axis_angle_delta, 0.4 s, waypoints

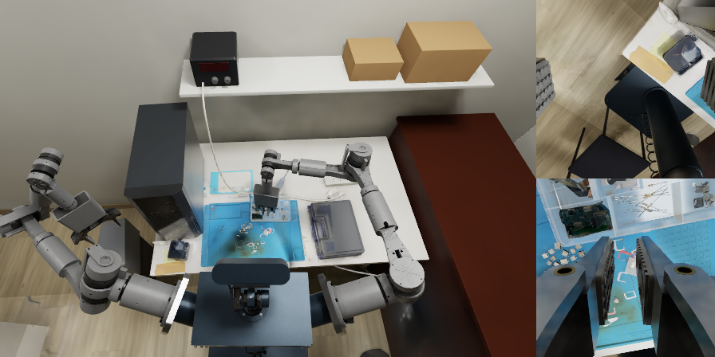R 378 -32 105, 0 1 -100, -18 -98 -1, 14. L 199 502 325, -4 -3 -100, 68 -73 0, 81. Camera -134 -25 1243, 51 -1 -86, 0 -100 2

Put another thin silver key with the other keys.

right position: -7.8 5.6 -9.6; rotation: -0.88 -0.46 0.05 0.4; gripper: 1.5
left position: 0.0 0.0 0.0; rotation: 0.09 -0.90 -0.42 0.1
